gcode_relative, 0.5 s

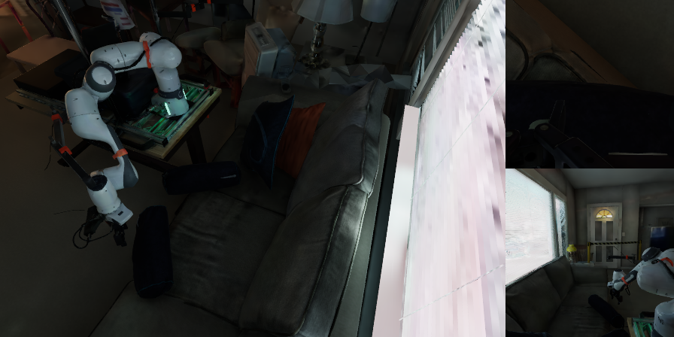R 167 -688 298, 5 -15 -99, -65 75 -15, 88. Camera 914 -950 1449, -27 58 -77, 91 42 0

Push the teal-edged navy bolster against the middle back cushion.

G91 G1 X10.3 Y7.7 Z-42.2 A0.1 B0.0 C0.0 S88.2
